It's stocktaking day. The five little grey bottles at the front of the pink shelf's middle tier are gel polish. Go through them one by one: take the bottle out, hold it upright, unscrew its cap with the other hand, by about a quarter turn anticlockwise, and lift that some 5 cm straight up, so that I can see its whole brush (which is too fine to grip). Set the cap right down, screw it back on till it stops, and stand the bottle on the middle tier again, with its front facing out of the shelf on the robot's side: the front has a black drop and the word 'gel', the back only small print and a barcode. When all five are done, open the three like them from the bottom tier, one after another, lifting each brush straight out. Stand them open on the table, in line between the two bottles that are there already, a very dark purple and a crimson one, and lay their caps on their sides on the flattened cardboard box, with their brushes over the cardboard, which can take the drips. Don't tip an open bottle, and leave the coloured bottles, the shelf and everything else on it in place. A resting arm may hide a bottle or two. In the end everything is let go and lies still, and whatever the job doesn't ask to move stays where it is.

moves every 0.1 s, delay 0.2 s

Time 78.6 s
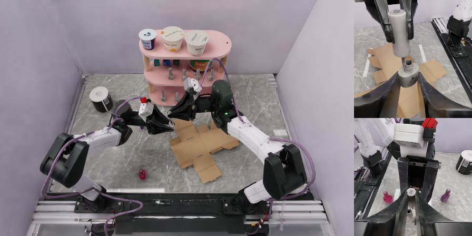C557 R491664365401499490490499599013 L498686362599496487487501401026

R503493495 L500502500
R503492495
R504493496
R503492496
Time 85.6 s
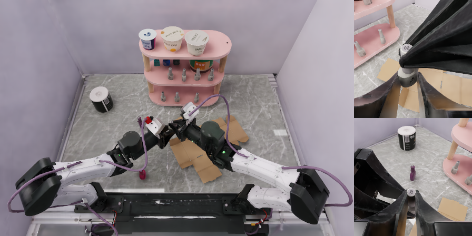C557 R494677364424504565565498576013 L496690363577501564564501423025

R500494502 L500494502
R500495502 L500495502
R500496502 L500496501
R501497502 L500497501
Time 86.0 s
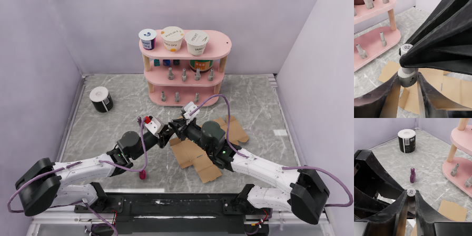C557 R494676364424502565565498576013 L496688364576499564564501424025

R501498501 L500498501
hold
hold
hold
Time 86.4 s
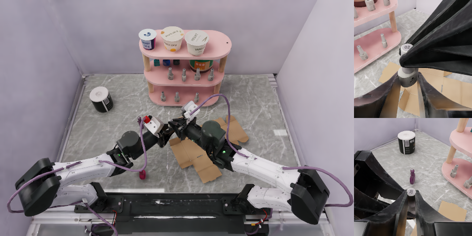C557 R494675364424501565565498576013 L496687364576498565565501424025

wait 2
R500501500499500499515 L501501499
R500501500499500499515 L501501499
R505500496499500499514 L501502499
R507497489 L501507498
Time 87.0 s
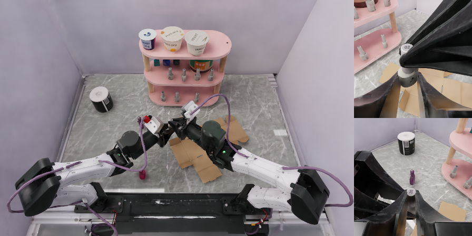C557 R495675364425501566566498575019 L496686364576497565565501424025

R518493477500497500500 L500513500497501503490
R529491468500497500500 L499513503497500503490
R535493464500497500500 L490512519497497504490
R532503465499496497500 L483510534497495504490
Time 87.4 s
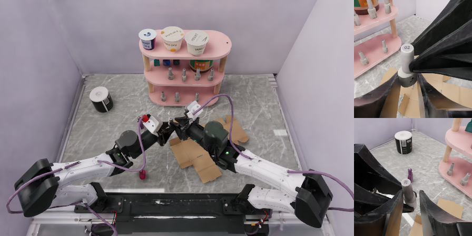C557 R497674363426502567567498574027 L496684364576494565565501424025

R518518475496496494500 L473508554498492503490
R506529485494496492500 L471509564497492504490
R497534493493496491500 L470511568496493504490
R493532495494495492500 L471508567497494503490
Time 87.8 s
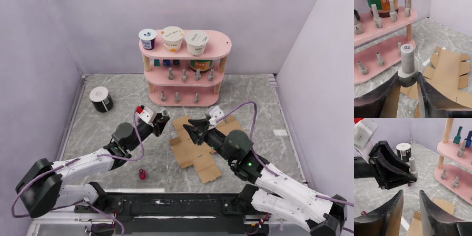C557 R510662354427492568569498573027 L488682377568493573573501432025

R493526494496495494500 L472506566497494502490
R493522494496495495500 L472507566497494502490
R493521494497495495500 L477508566497495502490
R493517495497495496500 L482510565497495502490
